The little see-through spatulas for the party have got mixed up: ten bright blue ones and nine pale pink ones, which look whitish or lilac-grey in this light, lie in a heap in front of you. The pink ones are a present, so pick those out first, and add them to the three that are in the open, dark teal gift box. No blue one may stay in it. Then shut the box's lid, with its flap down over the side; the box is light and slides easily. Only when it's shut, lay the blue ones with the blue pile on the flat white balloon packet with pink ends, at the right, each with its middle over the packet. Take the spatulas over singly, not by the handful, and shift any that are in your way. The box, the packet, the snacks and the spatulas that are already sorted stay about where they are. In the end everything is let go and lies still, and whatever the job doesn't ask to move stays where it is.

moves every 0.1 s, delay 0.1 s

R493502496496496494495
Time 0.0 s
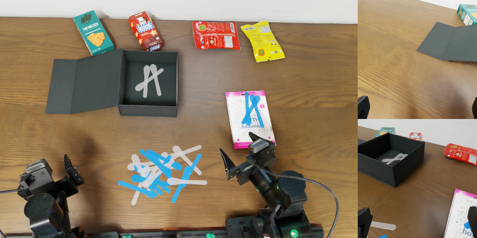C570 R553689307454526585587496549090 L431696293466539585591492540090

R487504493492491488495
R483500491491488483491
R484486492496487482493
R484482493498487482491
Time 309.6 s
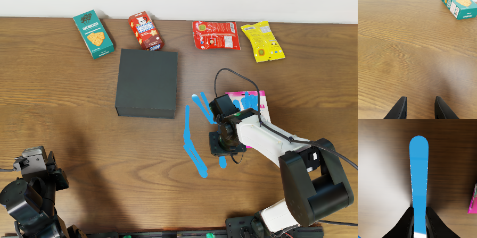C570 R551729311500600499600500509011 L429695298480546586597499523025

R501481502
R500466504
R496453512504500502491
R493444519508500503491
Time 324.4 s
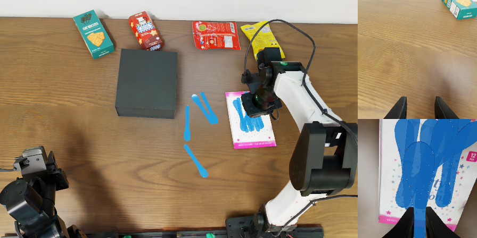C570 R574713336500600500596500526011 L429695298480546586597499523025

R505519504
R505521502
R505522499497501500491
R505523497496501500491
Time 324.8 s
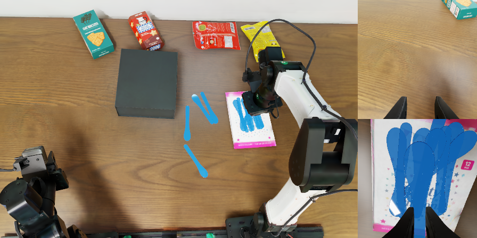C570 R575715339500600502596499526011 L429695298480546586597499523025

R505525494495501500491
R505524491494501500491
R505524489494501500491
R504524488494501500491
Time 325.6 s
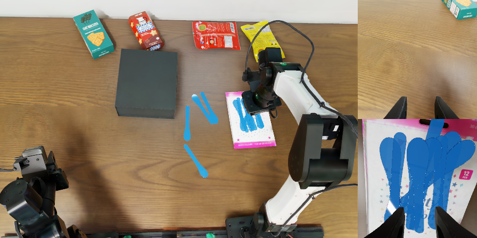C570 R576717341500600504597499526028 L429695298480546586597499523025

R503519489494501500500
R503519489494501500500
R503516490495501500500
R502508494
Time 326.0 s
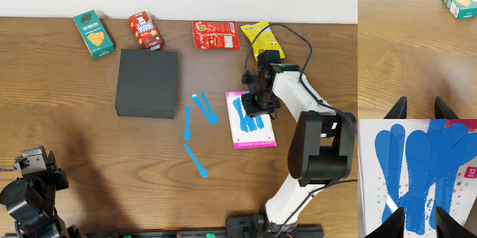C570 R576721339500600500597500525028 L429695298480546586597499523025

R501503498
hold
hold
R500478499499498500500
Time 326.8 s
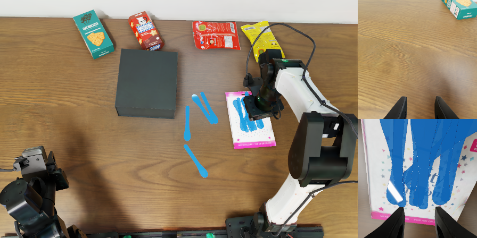C570 R576714334500600491597502526028 L429695298480546586597499523025

R467467493508491501500
R461478487506491501500
R462487478504493501500
R463493475502494501500
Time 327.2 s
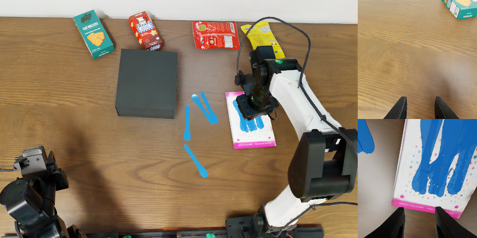C570 R567707331501600496594501535028 L429695298480546586597499523025

R463493475503495501500
R463493477504495501500
R463493477504496501500
R463493477504496501500
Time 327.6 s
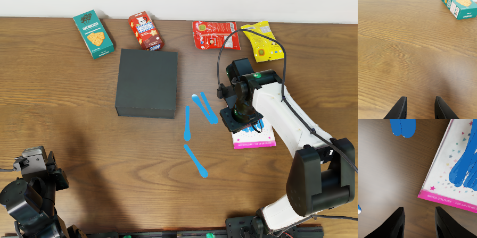C570 R556708322502600495591500542028 L429695298480546586597499523025

R464494477503496501500
R464494477503496501500
R464494477503496502500
R464494477504496502500
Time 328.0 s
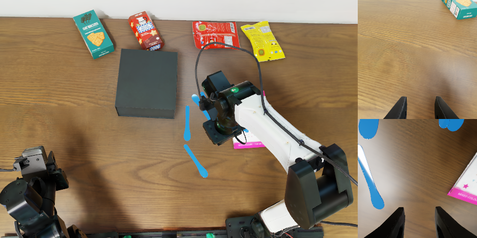C570 R545709314503600495587500549028 L429695298480546586597499523025

R464494477504496502500
R475493484503498502500
R478497486503499502500
R479500487503499503500
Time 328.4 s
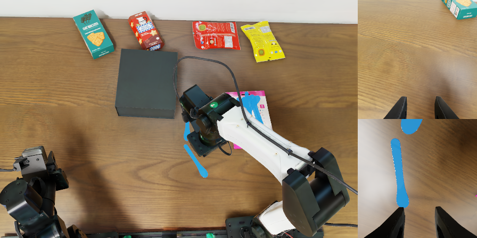C570 R535710308503600496585499553028 L429695298480546586597499523025

R479501485502498502500
R488503488
R495506491
R499507492
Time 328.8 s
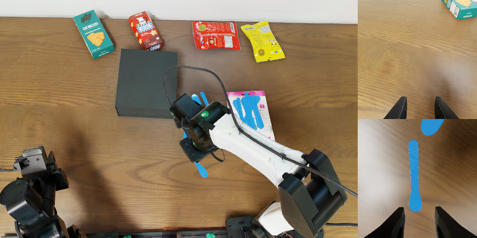C570 R531712304502600498584499554028 L429695298480546586597499523025

R499505493
R497503495
R497503495
R497503495
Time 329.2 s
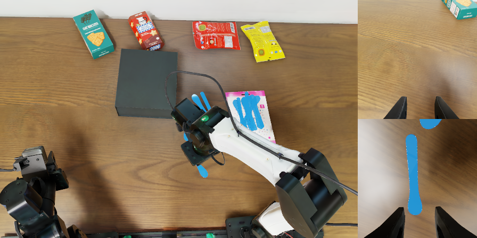C570 R532715303503600497585499553028 L429695298480546586597499523025

R498503494
R497500495
R496497496
R494495498502498502500
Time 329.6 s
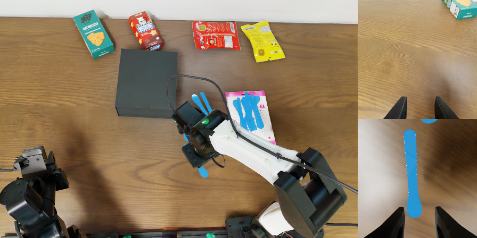C570 R533718302503600497585499553028 L429695298480546586597499523025

R494495498502498502500
R496495499
R497495500
R498497500
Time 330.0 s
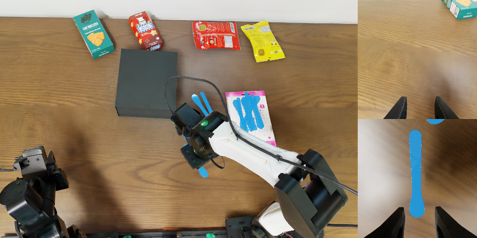C570 R532717302502600498584499555028 L429695298480546586597499523025

hold
hold
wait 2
R500513498
R500526496
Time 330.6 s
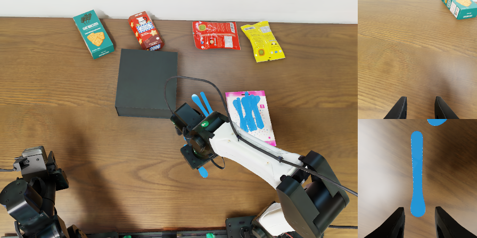C570 R531717302501600499584500555028 L429695298480546586597499523025

R503532494
R504533494497500497500
R505528495496500497500
R505522495496500497500
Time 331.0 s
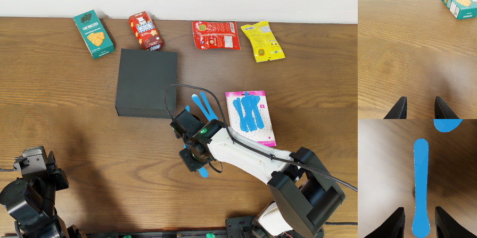C570 R531725302499600502584500555028 L429695298480546586597499523025

R504514496497500497500
R504510497497500497500
R503508497498500498500
R503508497498500498500
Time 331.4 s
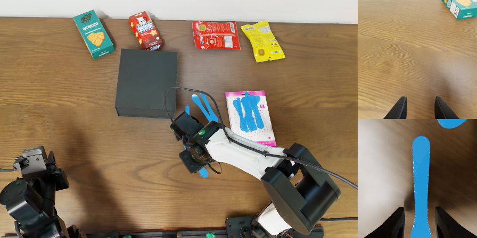C570 R531727301499600501584500555028 L429695298480546586597499523025

R503508497497500498500
R503508497497500498500
R503506498498500498472
R502504499499500499472
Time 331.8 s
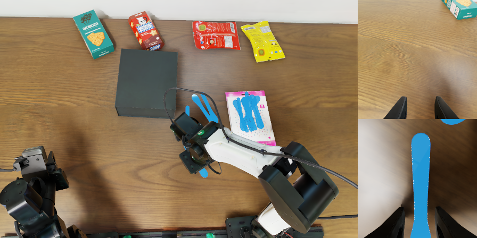C570 R531729301500600500584500555019 L429695298480546586597499523025

R502504499499500499490
R502504499499500499490
R501493500499500499490
R500482502
R498467503
R493454509503500502490
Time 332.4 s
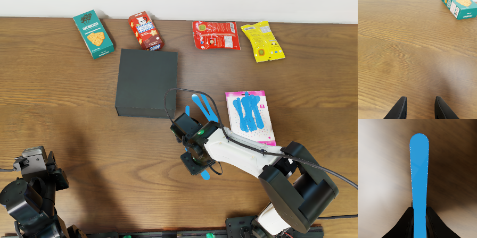C570 R533727298504600495584499555011 L429695298480546586597499523025

R488444514506500505490
R487442515506500506490
R489459513506500505490
R490475512505500505490
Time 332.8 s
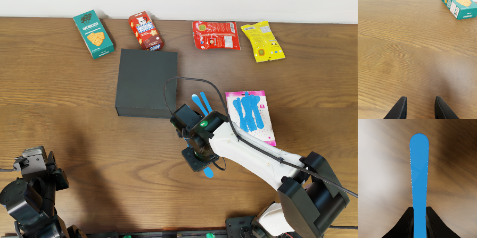C570 R533714299505600495584499555011 L429695298480546586597499523025

R493486508504500504490
R494488507503500503490
R494488507504500503490
R494488508504500503490
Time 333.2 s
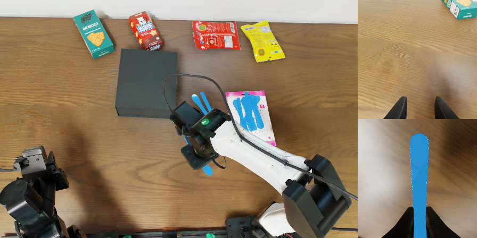C570 R532712300504600496584499555011 L429695298480546586597499523025

R495489506503500503490
R497492504502500502490
R499496502
hold
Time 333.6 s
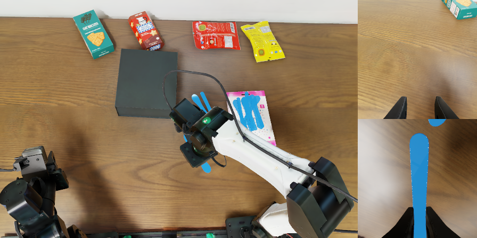C570 R531709301501600499584500555011 L429695298480546586597499523025

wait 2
R510500509500503500490
R520501518500505500490
R528502525500506500490
R530502526500505500490
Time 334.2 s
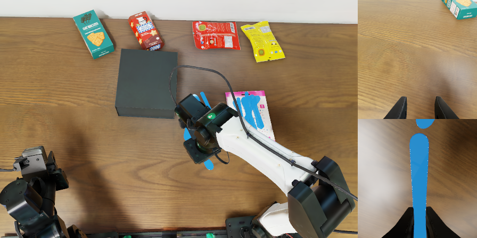C570 R534709305501600499586500551011 L429695298480546586597499523025

R530503526500503500490
R530504526500503500490
R530506525499503499490
R530508526498503499490
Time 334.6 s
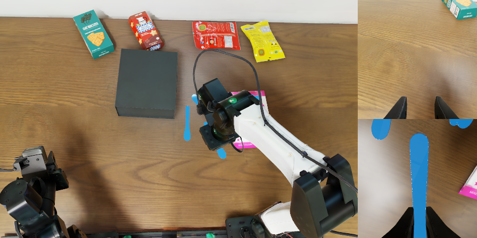C570 R544708313500600500590500543011 L429695298480546586597499523025

R530510526498503499490
R531510526498503499490
R530510526498503499490
R530510526498503499490
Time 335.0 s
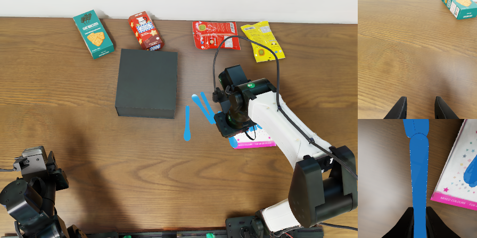C570 R554709322500600500593500537011 L429695298480546586597499523025

R530511526498503499490
R531512525498504500490
R521511517
R518516513498502500490
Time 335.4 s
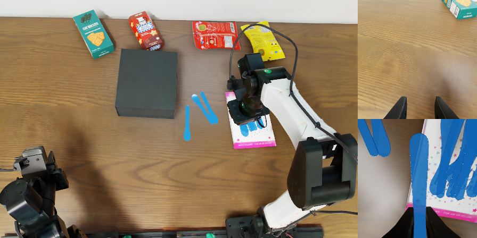C570 R564709330500600500595500530011 L429695298480546586597499523025

R515520513498502500490
R517522513497503499490
R512518508497502499490
R508518505
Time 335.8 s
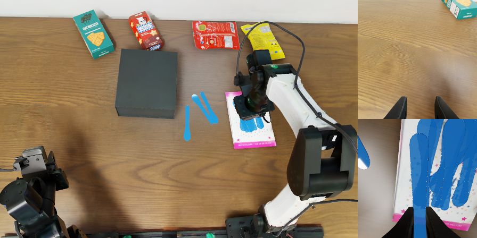C570 R568713334500600500596500527011 L429695298480546586597499523025

R506519503
R506521501497501500490
R506523497496501500490
R505523495495501500490
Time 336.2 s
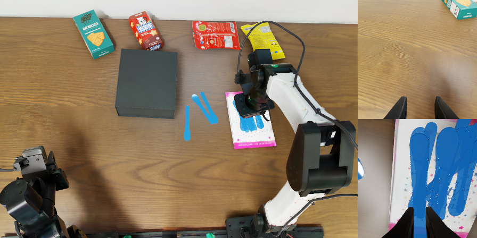C570 R569715337500600502597500526011 L429695298480546586597499523025

R505524493495501500490
R505524491494501499490
R505523489494501499490
R505524488493501499490
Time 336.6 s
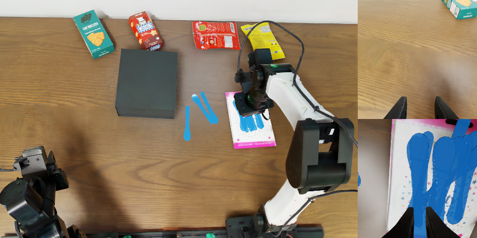C570 R569716339500600504597499526011 L429695298480546586597499523025

R505523487493501500518
R505522487493501500518
R505520487494501500514
R504520487494500499500
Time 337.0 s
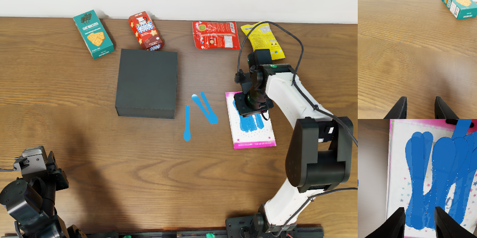C570 R569717339500600504597499525027 L429695298480546586597499523025

R504520486493500499500
R504519487493500499500
R504515489494500500500
R503509494
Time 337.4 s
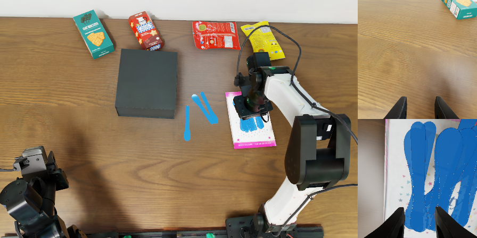C570 R570720337500600500597500525028 L429695298480546586597499523025

R501504498
hold
hold
hold
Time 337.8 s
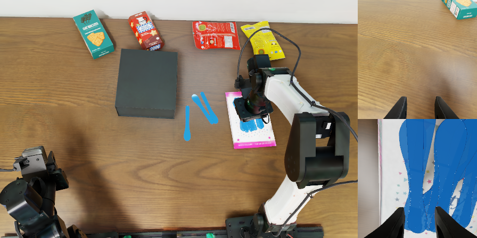C570 R571722336500600498597501525028 L429695298480546586597499523025

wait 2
R499476500503502500500
R497452500505504501500
R488443503510506501500
R478439516517507502500
R466454514518508502500
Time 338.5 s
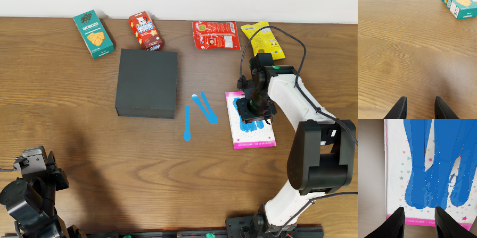C570 R570714333500600497597501523028 L429695298480546586597499523025

R457470509516509502500
R454481504514510502500
R456489498512511501500
R459493496511512501500
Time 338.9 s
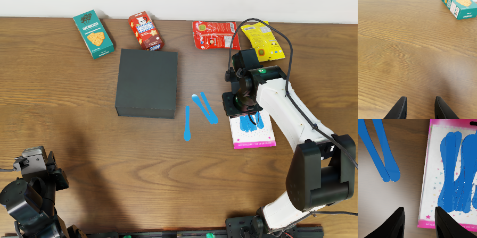C570 R556708336498599512598500519028 L429695298480546586597499523025

R460493497511513501500
R461491497512513501500
R461491498512513501500
R461491498513513501500
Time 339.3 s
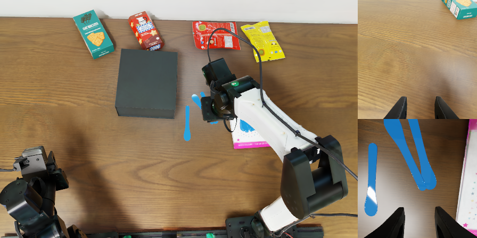C570 R541709334498598521599499512028 L429695298480546586597499523025

R461493499513513501500
R476494499509511500500
R481500499507511499500
R482504501507510499500
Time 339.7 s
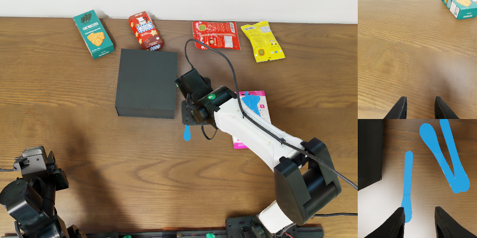C570 R529709333499595531600500505028 L429695298480546586597499523025

R478505501508508500500
R488507499506507500500
R498508497504506499500
R504510496502504498500
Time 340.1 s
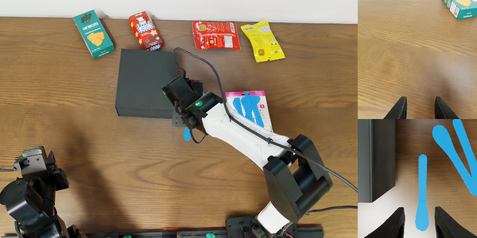C570 R524712333500593536600500499028 L429695298480546586597499523025

R502508496502503498500
R501506496
R500505497
R500506497
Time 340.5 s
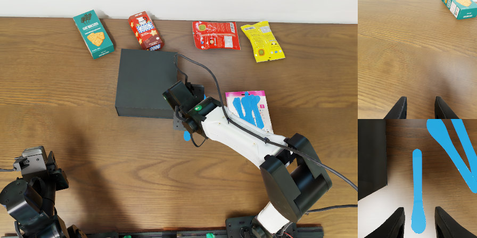C570 R525715332502593536600499497028 L429695298480546586597499523025

R500506497
R500504497
R499500498
R499498499
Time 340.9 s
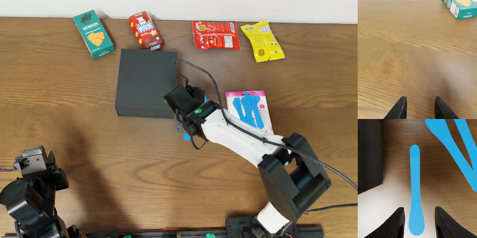C570 R526717331502593536600499497028 L429695298480546586597499523025

R498498500
R498498500
R498497500
R499497500
R500498501
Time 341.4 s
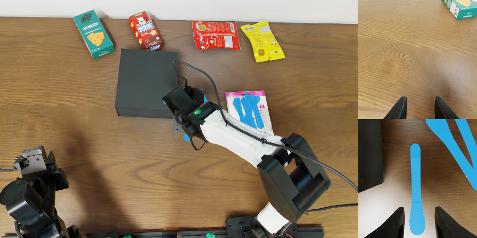C570 R525717331503593537600498496028 L429695298480546586597499523025

R500498501
R499498501
hold
hold
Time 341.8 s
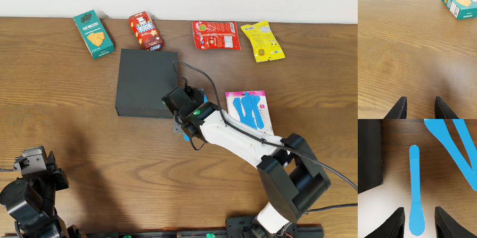C570 R526717331504593537600498496028 L429695298480546586597499523025

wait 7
R498511502500498501500
R497523503
R500534499498498499500
R506541492495498497500
R506532492496498497500
